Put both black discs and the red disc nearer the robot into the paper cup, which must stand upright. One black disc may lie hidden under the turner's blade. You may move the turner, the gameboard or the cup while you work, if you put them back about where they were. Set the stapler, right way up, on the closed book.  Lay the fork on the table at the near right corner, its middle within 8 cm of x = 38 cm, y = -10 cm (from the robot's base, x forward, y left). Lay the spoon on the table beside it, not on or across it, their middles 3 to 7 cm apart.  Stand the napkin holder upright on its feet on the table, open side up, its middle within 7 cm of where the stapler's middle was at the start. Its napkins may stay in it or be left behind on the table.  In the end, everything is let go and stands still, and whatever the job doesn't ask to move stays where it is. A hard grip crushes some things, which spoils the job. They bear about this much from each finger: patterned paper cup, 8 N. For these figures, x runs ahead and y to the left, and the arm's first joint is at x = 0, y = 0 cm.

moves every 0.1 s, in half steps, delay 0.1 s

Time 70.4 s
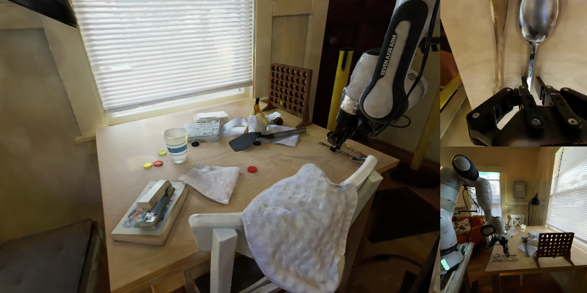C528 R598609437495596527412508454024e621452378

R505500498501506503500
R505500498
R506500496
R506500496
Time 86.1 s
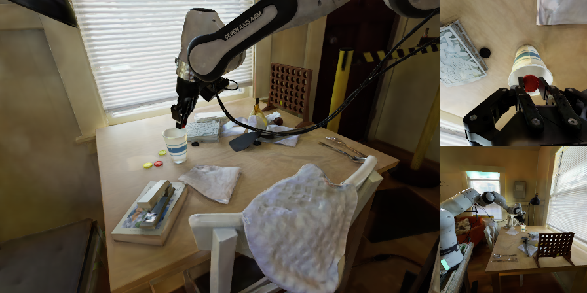C528 R462577434469594517462504408029e586488373

R475502503492500503490
R475502503492502503490
R480504501492502503490
R487504499492500503490
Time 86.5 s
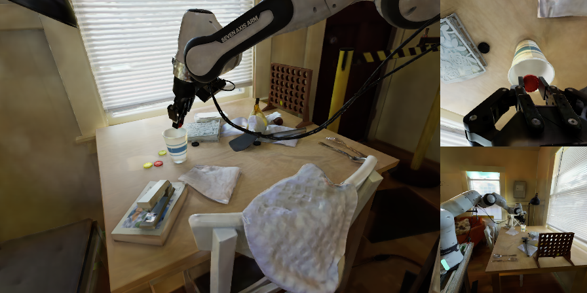C528 R458577435468593517461504408029e585492374

R493502497493500501490
R495500496491500501490
R498498495491500501490
R500500496491500501490
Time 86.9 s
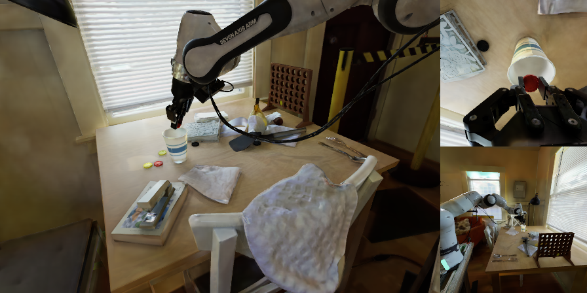C528 R457577436468593517461504408029e584494375

R499500497493500501490
hold
hold
hold
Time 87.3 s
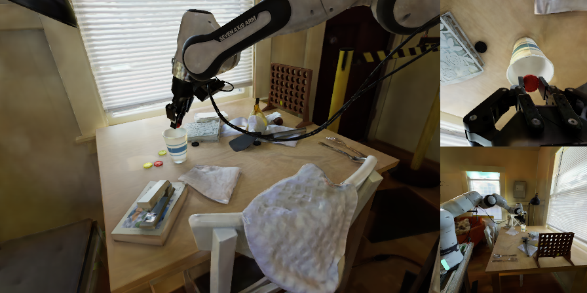C528 R457577435467593515460500408029e585494376

hold
hold
hold
hold
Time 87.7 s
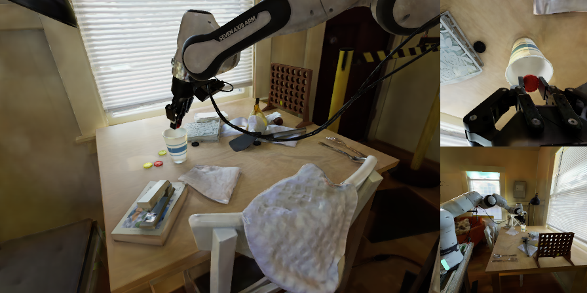C528 R457577435467593514461500408029e584494376

R497514501
R490528503
R488542504
R485546505
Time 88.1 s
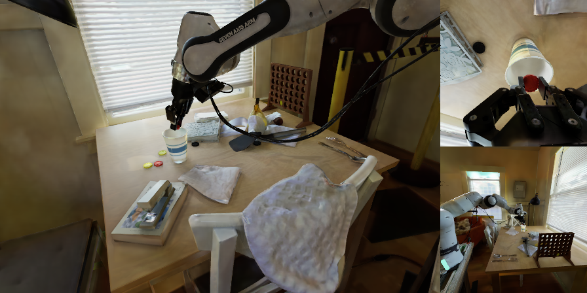C528 R457579435467594514461500408029e584496376

R487538505
R487530505
R489522506
R490518504
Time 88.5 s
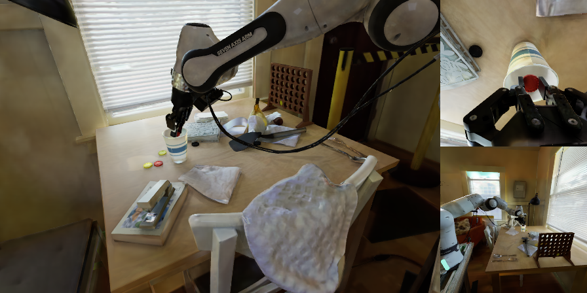C528 R456585435468594514462500408029e583501377

R492512503
R492512503
R495514502
R495516502
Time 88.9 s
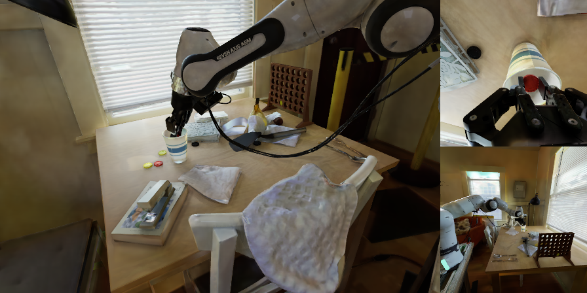C528 R455587435468594514462500408029e583503377

R495516502
R494510504
R492506503
R492500503501502503514
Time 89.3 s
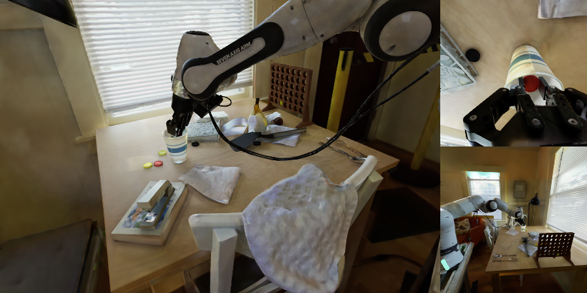C528 R456590435469594513462500408029e582505377

R492498503501502503512
R494498504501502503512
R497500503501502503507
R497500503
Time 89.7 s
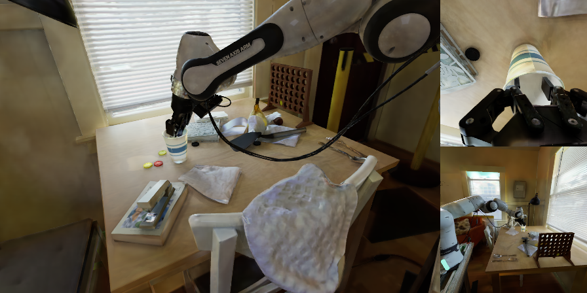C528 R455590435468594514462500408041e582505377

hold
hold
hold
hold
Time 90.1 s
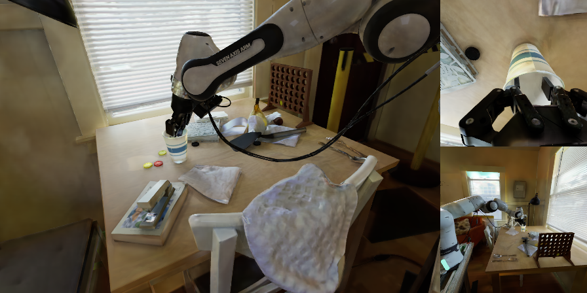C528 R455590436467594514462500408042e582506377

hold
hold
hold
hold
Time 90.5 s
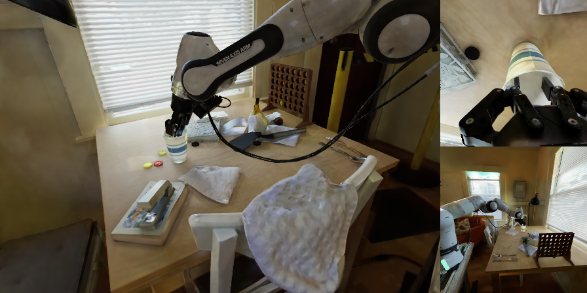C528 R455590436467593514461500408042e582506377

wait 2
R502476501
R503452499
R508426497
R517406494
R537416500505488487500
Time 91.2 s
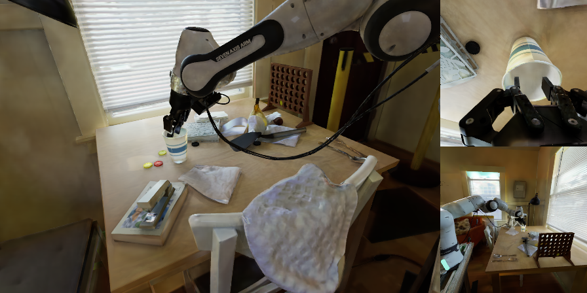C528 R453585436465592515461500408042e583504377

R558438506510476476500
R570466513514464467500
R575486522517458464500
R575496528520454463494
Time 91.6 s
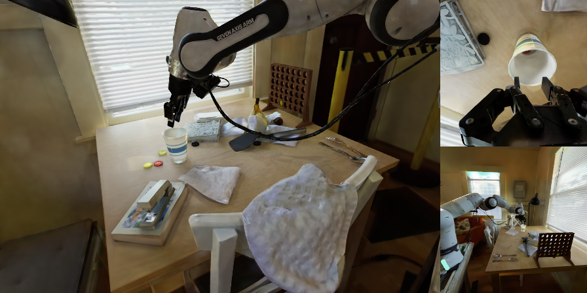C528 R456575437470594516471506405042e584499377

R571498531520454463494
R570494530520452463493
R565490531521452465500
R563486532521452465500
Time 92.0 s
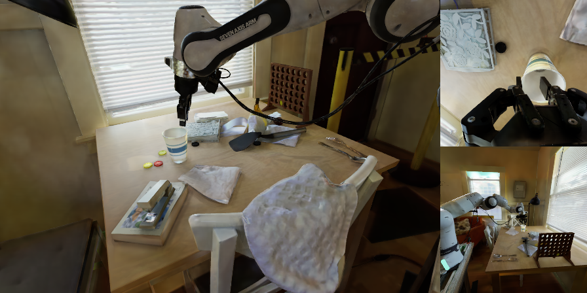C528 R464577441481596519494518402035e584497378

R563486532521452465500
R565486531520454463500
R565486531520454463500
R566486529520454463494
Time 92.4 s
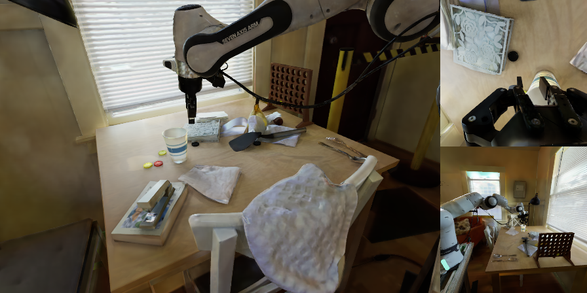C528 R470577446490596526518527406033e585497378

R566484529520452463494
R569486526520452463494
R572486525520454463500
R573484523520454463500
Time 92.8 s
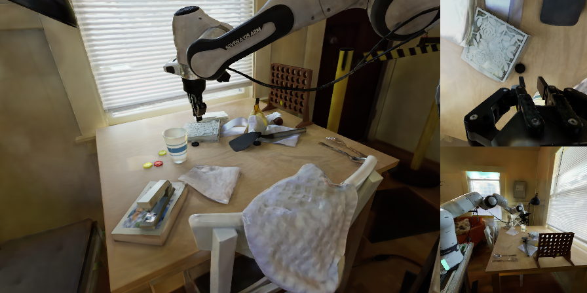C528 R476577452497594534543532416027e585496378

R573482523520454463500
R570484524520454463500
R568486523519454464500
R563494521519452464494
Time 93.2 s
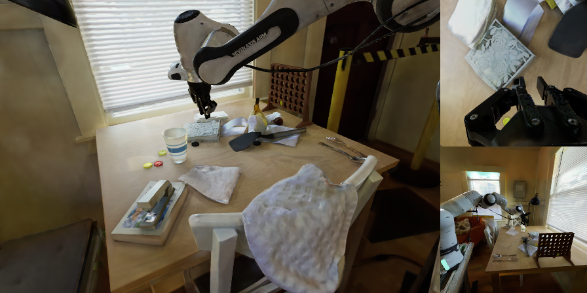C528 R482576456504590543565531430026e586492376

R560500518518452466494
R555510514518452466495
R549516511518454466500
R543526507519454464500
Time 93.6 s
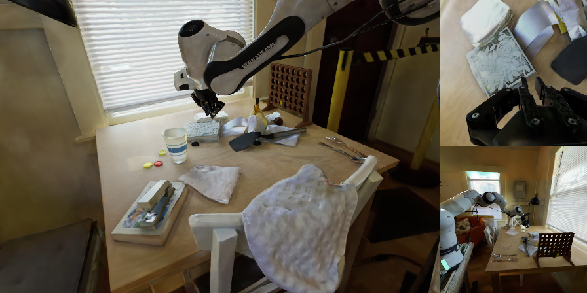C528 R487579460506584553583526450020e586489374

R537532504519454464500
R529538503519454464500
R523542507518454466500
R520546510517456468500
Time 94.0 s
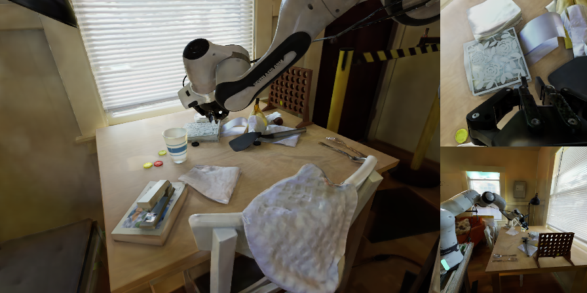C528 R489585460506578562595516472020e585490372

R517544511516460472500
R517536511514466476500
R514520508512476481500
R514512508508484486500
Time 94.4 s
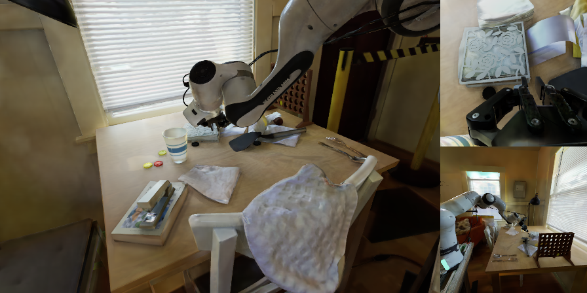C528 R490594461503573568599505490020e584493371

R512506507506490490500
R510506506505492493500
R510506508505492493500
R510508508505492493500
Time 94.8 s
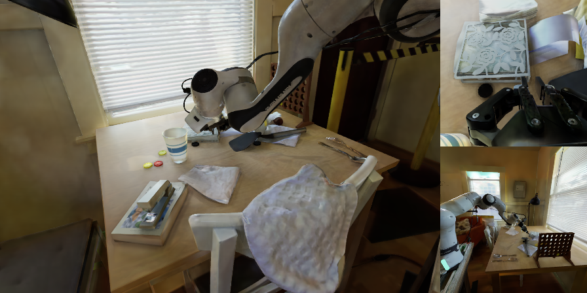C528 R490597461502572569600503494020e583494370

R510510508505494493500
R510506508505494493500
R508500507504494495500
R505492509504494495500
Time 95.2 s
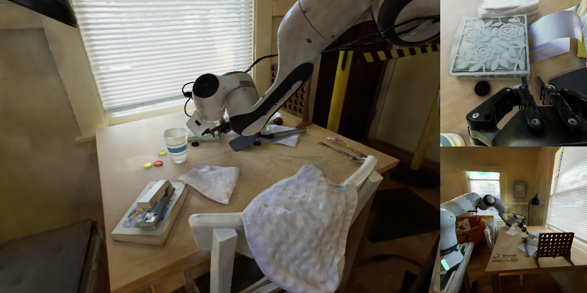C528 R491599461502572570600501495020e582496370

R505488509503496497500
R505488509503496497500
R507488509503496497500
R507490505503496497500
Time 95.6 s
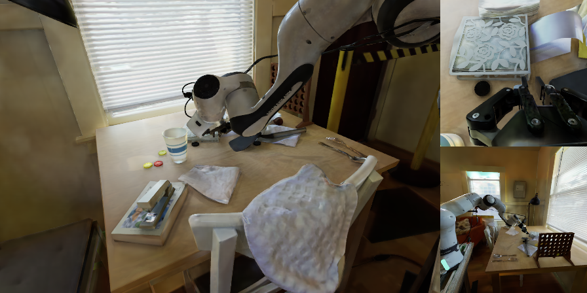C528 R491599461502571570600501496020e582496370

R508494501
R507498499
R508500497
R505498498
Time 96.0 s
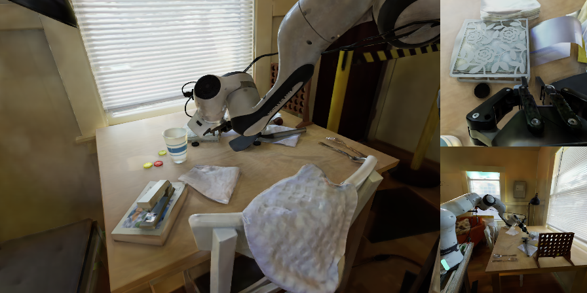C528 R491599462502570571600500498020e582496370

R503496497
R503496499
R503494499
R501496498
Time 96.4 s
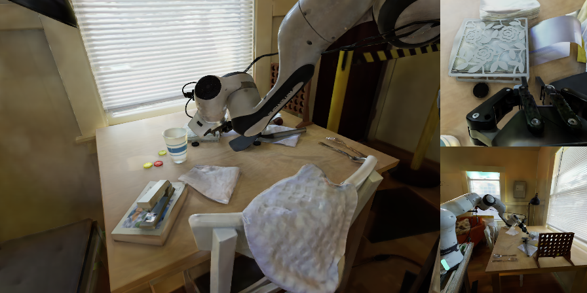C528 R491599462502570571600500498020e582496369

R501498498
hold
hold
hold
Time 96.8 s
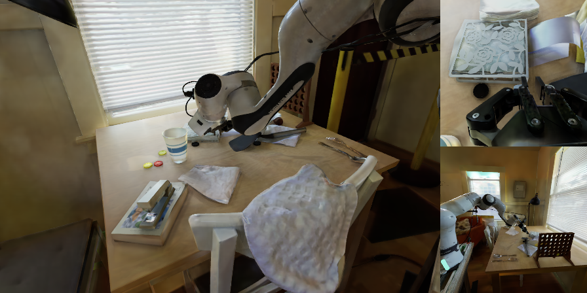C528 R492598462502570571600500498020e582495369

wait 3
R498512499500502500500
R499522502500504500500
R497532507
R497542512500506500500
R496546520500506500500
R493548527499508502500
R488540530501506503500
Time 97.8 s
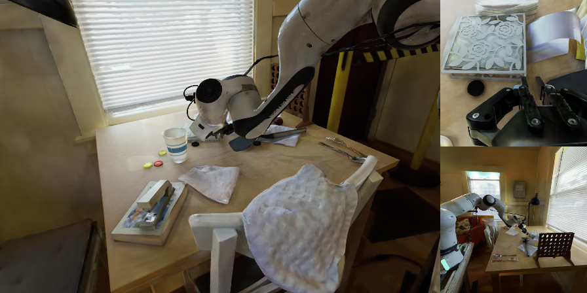C528 R493602462503571571600498498020e582497370

R487532527500506504500
R485524522500506504500
R482520517500506504500
R482518512500506504500
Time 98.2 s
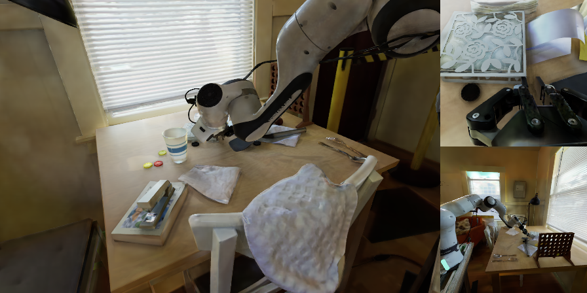C528 R494605465504570571600498497020e582500371

R485518511498506504500
R487518510498506504500
R487518510498506504500
R487516510498506504480
